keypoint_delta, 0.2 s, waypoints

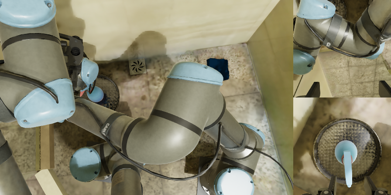R -358 906 304, 0 100 0, 61 0 -79, 46. L -309 501 186, -43 90 -2, 3 -1 -100, 87. Camera 1171, -7 97 24, 100 7 0

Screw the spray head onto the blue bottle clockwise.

R500488500499499500499499500 L500500501502501495501501504
